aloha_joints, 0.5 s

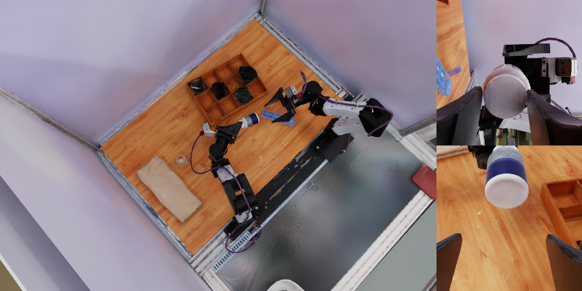R joints 10 68 21 46 -59 0, 267 -112 188, 37 93 -1, 93 -37 -1, 80. L joints -19 101 38 63 48 -89, 327 35 182, 40 -92 -1, 2 -1 100, 38. Camera 90 399 1467, 17 -17 -97, -68 -73 1
[-0.327, 1.770, 0.656, 1.094, 0.834, -1.560, 0.43, 0.173, 1.188, 0.372, 0.801, -1.025, -0.005, 0.90]

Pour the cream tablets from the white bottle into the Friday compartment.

[-0.328, 1.774, 0.660, 1.097, 0.840, -1.562, 0.29, 0.173, 1.188, 0.372, 0.801, -1.025, -0.005, 0.89]
